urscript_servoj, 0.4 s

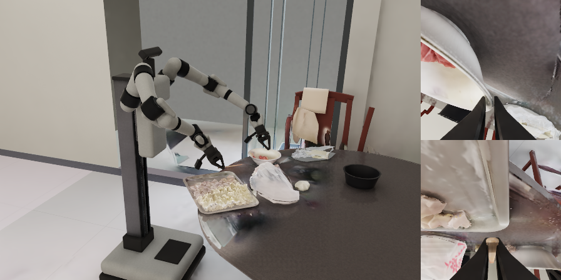R joints -60 43 -94 -111 -97 -14 -39, 386 -24 50, 53 24 -81, -49 87 -6, 7. L joints -48 45 -56 -62 -89 -33 4, 555 290 58, 51 -29 -81, -2 94 -35, 8. Camera 906 -1659 820, -32 88 -34, 94 34 0
servoj([-1.0409, 0.7444, -1.6330, -1.9402, -1.6981, -0.2413, -0.6880]) # right
rq_move(234) # right
servoj([-0.8388, 0.7840, -0.9709, -1.0740, -1.5496, -0.5692, 0.0774]) # left
rq_move(231) # left

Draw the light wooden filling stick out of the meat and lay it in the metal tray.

servoj([-1.0507, 1.1099, -1.7845, -2.0764, -1.9687, -0.1985, -0.3983]) # right
rq_move(247) # right
rq_move(240) # left
